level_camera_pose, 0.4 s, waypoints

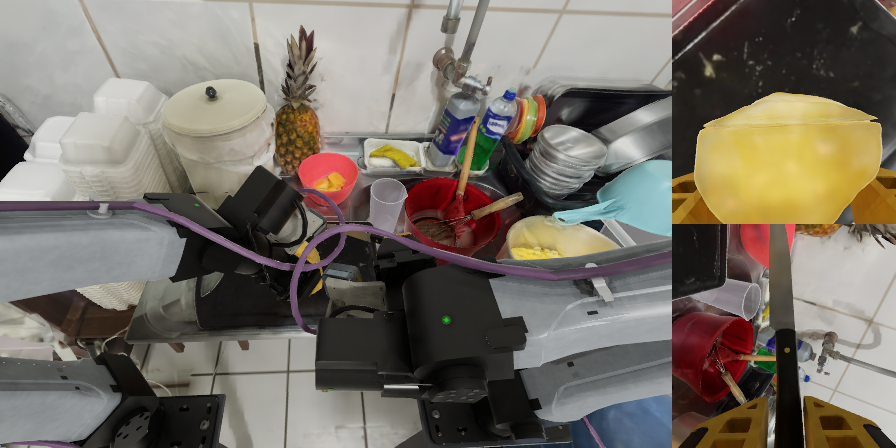R 98 341 254, 3 28 96, -23 -93 28, 15. L -54 455 295, 32 86 40, 77 1 -64, 61. Camera 532, 3 75 66, 100 -4 0
R525585313503528596477407528015 L487614324532586540577501436061

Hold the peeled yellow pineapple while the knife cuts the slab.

R524585314502528596477407528000 L488612325535583543577500436051
